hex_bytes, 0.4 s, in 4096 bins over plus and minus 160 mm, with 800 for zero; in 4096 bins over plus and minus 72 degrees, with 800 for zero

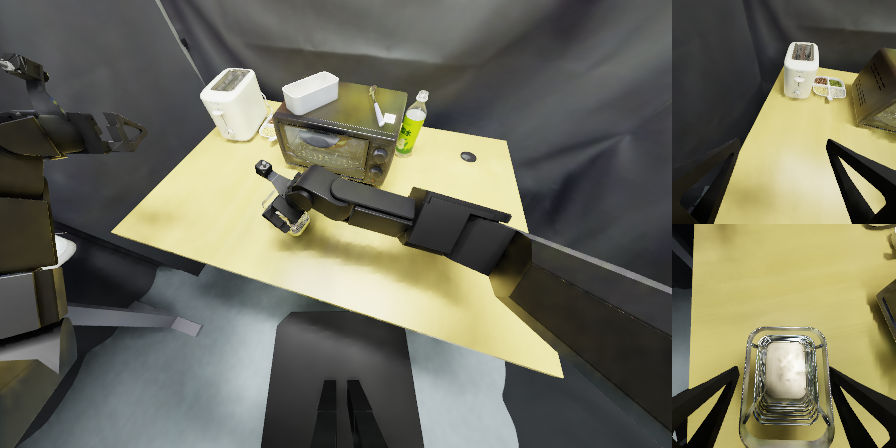R -136 410 286, -54 79 28, 46 1 89, 99. L -472 253 378, 1 50 87, 100 0 -1, 100. Base. Camera 500, 0 87 50, 100 0 0

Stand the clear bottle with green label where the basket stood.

71F92749176A8268810DF800800800800800800000800800800
